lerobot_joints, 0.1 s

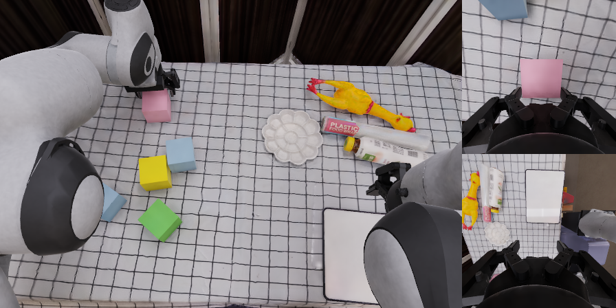R joints 0 -40 0 -153 1 113 45, 335 -245 314, 1 1 -100, -100 0 -1, 85. L joints 0 47 -2 -85 2 132 124, 714 237 49, 0 0 -100, -16 99 0, 85. Camera 225 0 831, 38 1 -93, 7 -100 2
{"right_j1.pos": 0.2, "right_j2.pos": -40.5, "right_j3.pos": 0.1, "right_j4.pos": -153.0, "right_j5.pos": 1.0, "right_j6.pos": 113.1, "right_j7.pos": 44.9, "right_grip.pos": 100, "left_j1.pos": 0.2, "left_j2.pos": 47.3, "left_j3.pos": -1.8, "left_j4.pos": -85.2, "left_j5.pos": 1.9, "left_j6.pos": 132.1, "left_j7.pos": 124.0, "left_grip.pos": 100}

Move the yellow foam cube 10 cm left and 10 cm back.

{"right_j1.pos": 0.2, "right_j2.pos": -40.5, "right_j3.pos": 0.1, "right_j4.pos": -153.0, "right_j5.pos": 1.0, "right_j6.pos": 113.1, "right_j7.pos": 44.9, "right_grip.pos": 100, "left_j1.pos": 0.3, "left_j2.pos": 45.1, "left_j3.pos": -1.8, "left_j4.pos": -85.8, "left_j5.pos": 1.8, "left_j6.pos": 130.6, "left_j7.pos": 124.1, "left_grip.pos": 100}
